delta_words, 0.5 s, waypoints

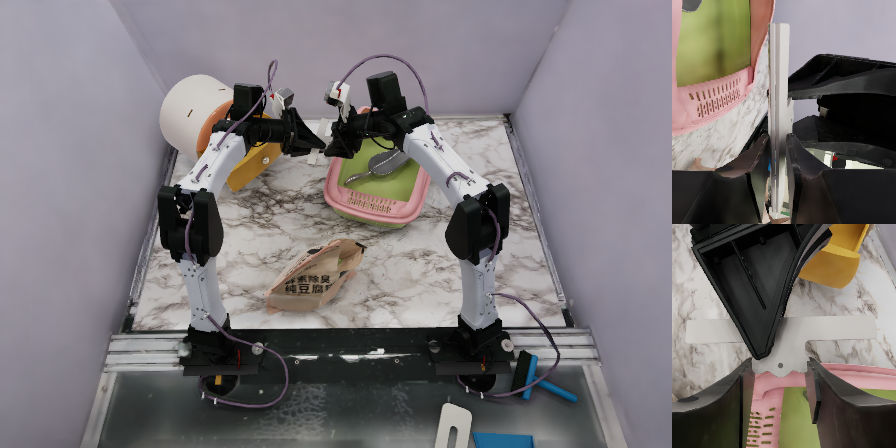R -27 698 617, -88 42 20, 23 1 97, 44. L -56 698 614, 93 30 20, 32 -95 -4, 16. Camera 951, -1 87 49, 100 2 0

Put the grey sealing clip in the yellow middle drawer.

R left 4 down 2 near 2 ccw 1 tipleft 1 close 44 L right 1 down 3 away 1 tipleft 1 close 16
